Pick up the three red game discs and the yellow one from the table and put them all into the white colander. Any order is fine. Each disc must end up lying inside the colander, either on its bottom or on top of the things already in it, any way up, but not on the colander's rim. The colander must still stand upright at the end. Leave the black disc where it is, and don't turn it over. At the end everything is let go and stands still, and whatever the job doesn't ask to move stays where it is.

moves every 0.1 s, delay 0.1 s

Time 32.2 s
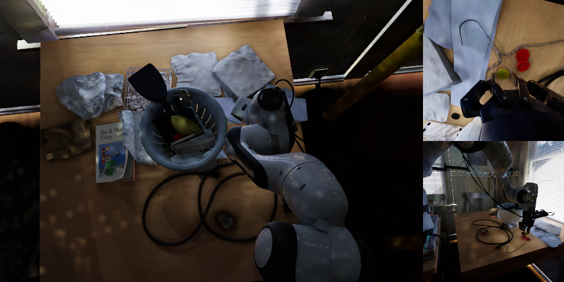C576 R532811329498600499528500404050e542674235

hold
hold
R500499498
R500499498
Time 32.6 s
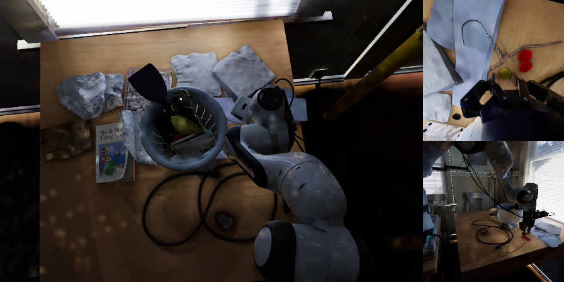C576 R532811330498600500528500404050e542675236

R500499498
R500499498
R500499498
R500499498
R500499498
R500499498
R500499498
R500499498
R500499498
R500499498
R500499498
R500499498
R500499498500499500460
R501499498500500500460
R501499498500500500460
R501500497499500500463
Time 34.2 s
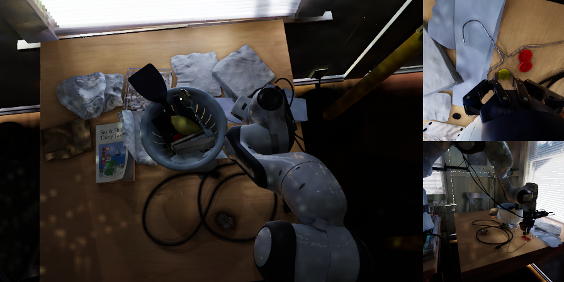C576 R532811330499600500528501404031e542675236

R500501497499500500470
R500501497499500500470
R500501497499500500470
R500501497
R500501497
R501501498
R501501498
R501478498
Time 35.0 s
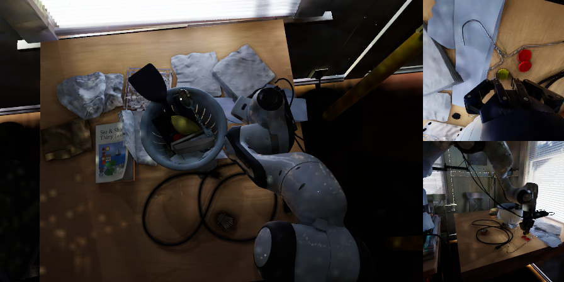C576 R532811330499600500528500404031e542674235

R502455498
R501432500
R499416502501499501490
R493410501
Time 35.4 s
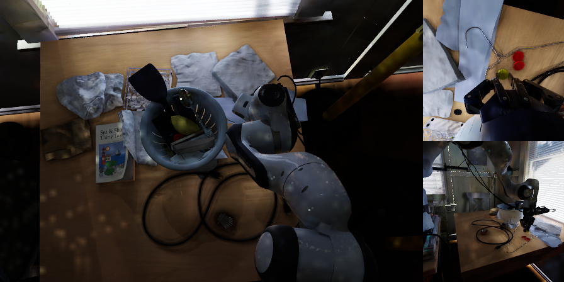C576 R534802329500600498529498404031e542669233

R487412498
R473420496501499502490
R461427495501498503490
R453444496501498503490
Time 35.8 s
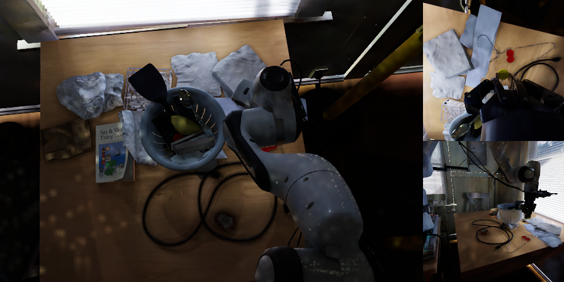C576 R531778329501600499530498405031e540656226

R450458497501499503490
R450469498
R463480500501502502490
R461485502501502502490
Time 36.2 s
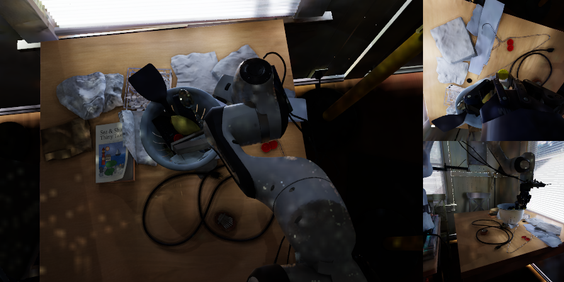C576 R517766327501600498534498406031e535648222

R457486503502503502490
R450486503502503503490
R459487504502503503490
R458489504502503502490
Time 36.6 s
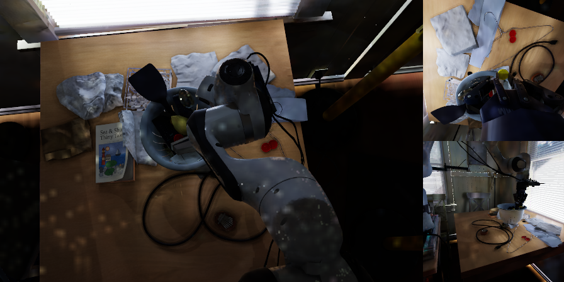C576 R506765326501600498535498406031e531648222

R456491504502503502490
R450493503501503502490
R459493505501502502490
R458497505502502502490
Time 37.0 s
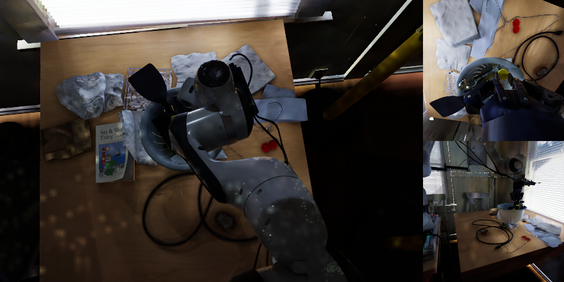C576 R494764324501600498536498407031e527647222

R456500507502502502490
R451504508502503502490
R460504510502503502490
R460510512502502502490
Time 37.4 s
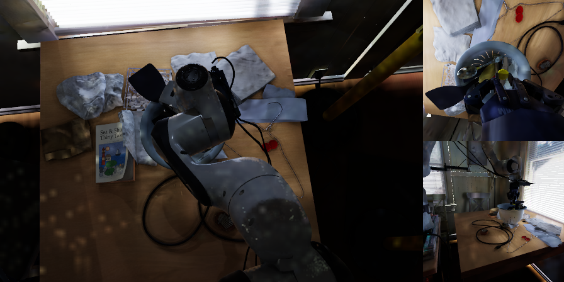C576 R485765322501600497536497407031e524648223

R460515515503502502490
R458518517503502502490
R463516519504502502490
R469518521504503502490
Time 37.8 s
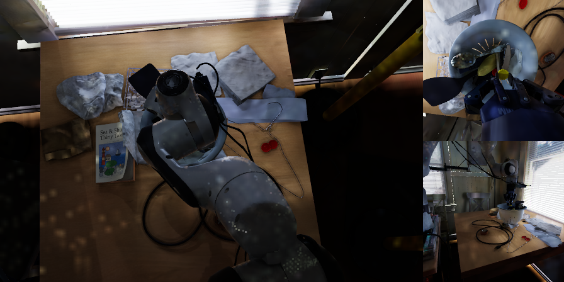C576 R475770319501600496537496407031e520650225

R475518523505503502490
R480517523505503502490
R481516523505503503490
R482513522504503503490
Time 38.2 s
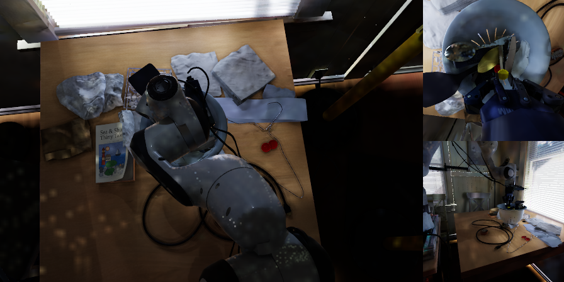C576 R470775319501600496537496407031e518653228

R483510522504503502490
R484508522504503502490
R484508522505503502490
R484508522505503502490
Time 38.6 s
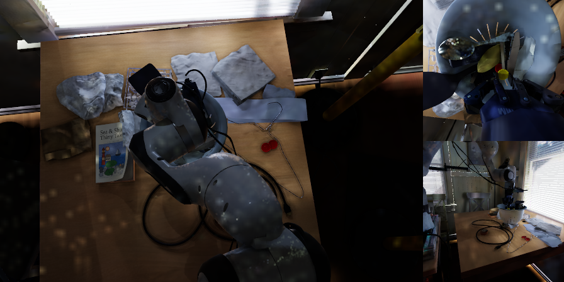C576 R468779319500600495537495407031e517656230

R485508521505503502490
R486505521505503502490
R487503521505503502490
R489500522505503502490
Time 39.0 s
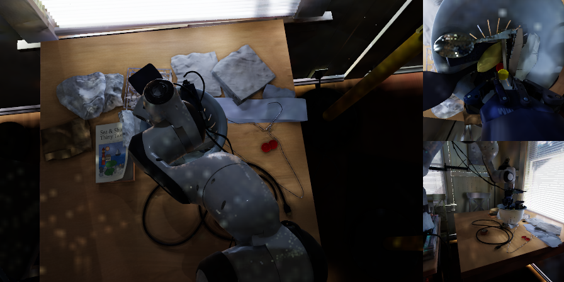C576 R467781319500600496537496407031e517657230

R489499522504503501490
R489499521504503501490
R489500520504503501490
R491500517503502501490
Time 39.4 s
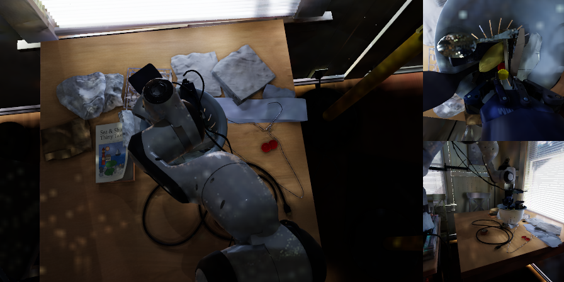C576 R466781321500600497536497407031e516658231

R494501512503501501490
R497501508
R500500504
hold
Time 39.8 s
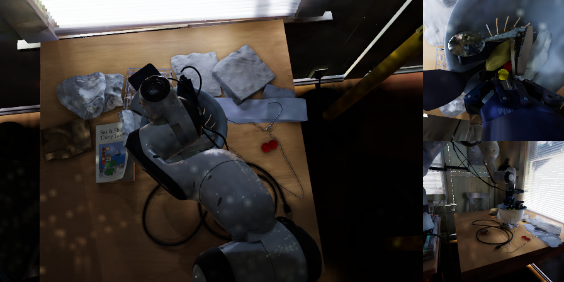C576 R464782325499600500535500406031e515660232

R501498499
R501498498
R501499498
R501499497
R501499497
R501499497
R501499497
R501499497
R501499497
R501499497
R501498498
R501498498
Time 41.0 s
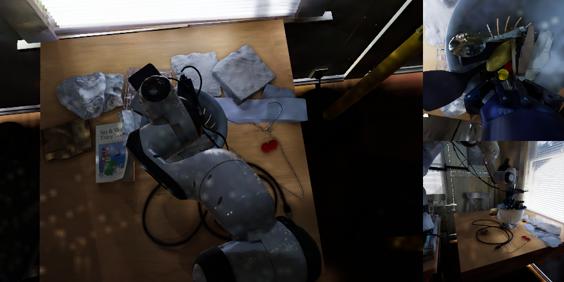C576 R464782325499600500535500406031e515660232

R501497499
R501498499
R501498499500500500520
R501499499499500500520
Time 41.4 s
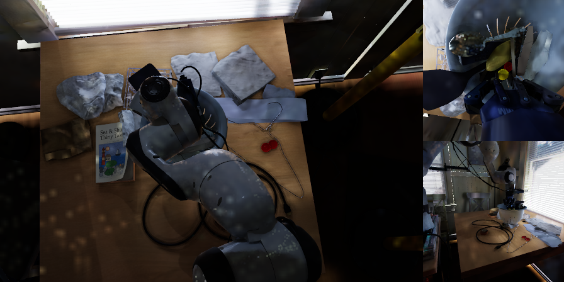C576 R464781325499600500535500406031e515660232

R501500500499500501520
R501501500499500501512
hold
hold
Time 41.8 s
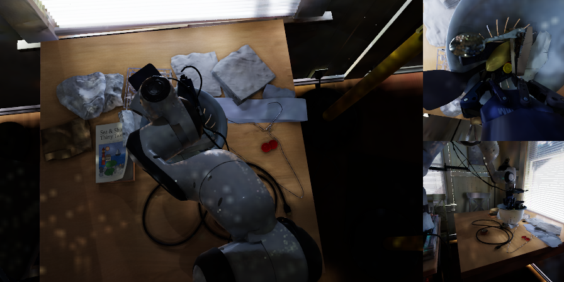C576 R465781325499600500535500406050e515659232

hold
R498500499
R497500499
R497500499
R497500499
R498501499
R508481498
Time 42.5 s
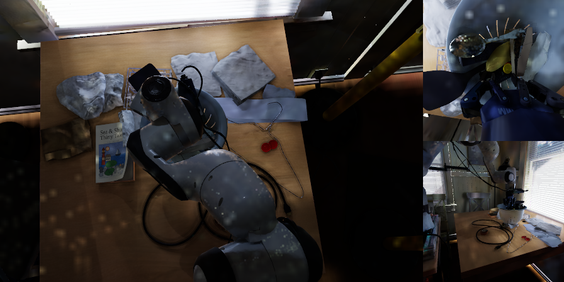C576 R465781325499600500535500406050e516659232

R519462498
R538451496
R554447493
R558458489500499498500
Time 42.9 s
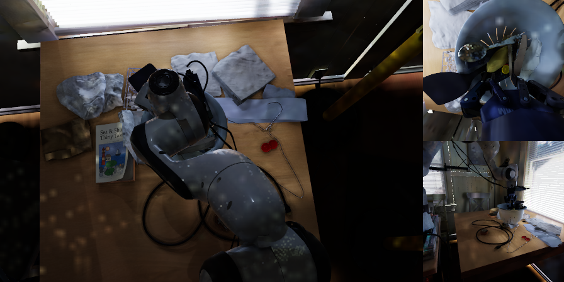C576 R470773326497600499535500406050e519656229

R556471486
R550481485
R547488486
R546491488500499499500
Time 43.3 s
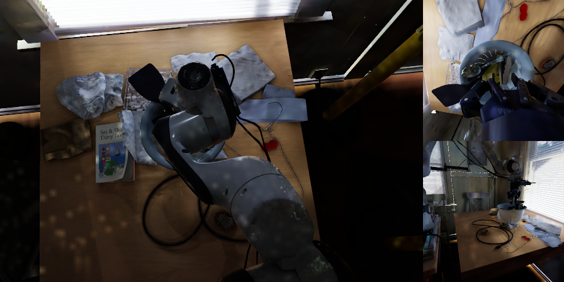C576 R489764324498600499536500407050e526647222

R547492490
R547496491501498500500
R546498493
R545501494
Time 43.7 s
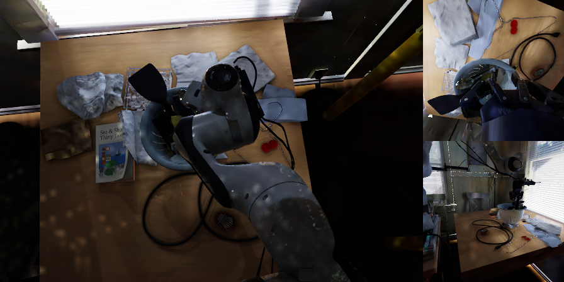C576 R502763322499600498537498407050e530645219

R544505495
R544508496
R544511497502499500500
R543516498
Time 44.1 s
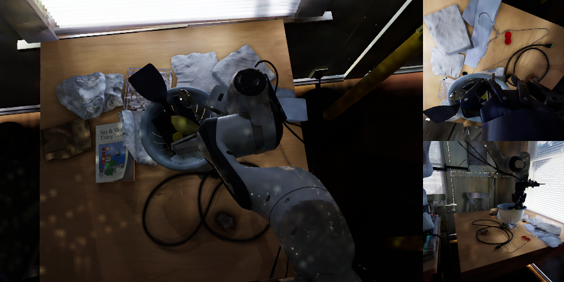C576 R516766320498600498538498408050e535644217

R542520499
R540524501
R535532503502499500500
R532538505
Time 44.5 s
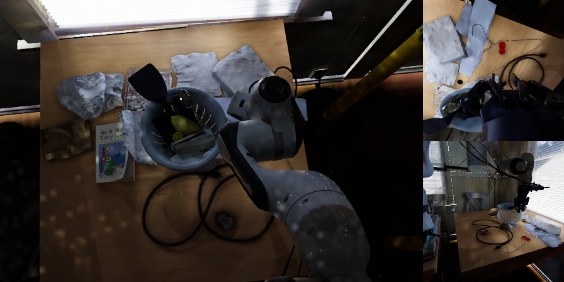C576 R529771317498600497539498408050e539645217

R529542506503498499500
R525546507503498499500
R522548508503498498500
R518547508502498498500
